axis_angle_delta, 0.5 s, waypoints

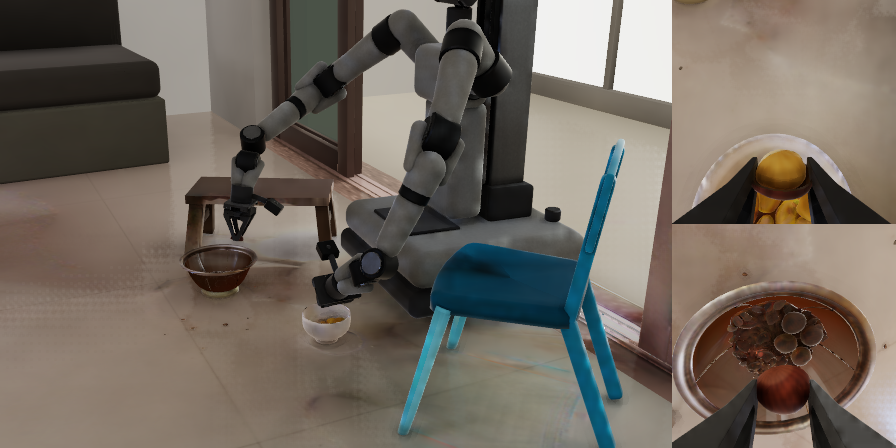R 499 -186 159, 15 5 -99, 50 86 12, 31. L 371 127 99, 3 -79 -62, -100 -5 1, 30. Camera 931 1690 885, -33 -88 -34, -94 35 0

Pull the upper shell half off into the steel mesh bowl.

right position: 2.2 -3.2 -2.5; rotation: -0.19 -0.24 -0.95 9.1; gripper: 2.6
left position: 0.0 0.0 -0.1; rotation: -0.20 -0.26 0.94 0.2; gripper: 2.6
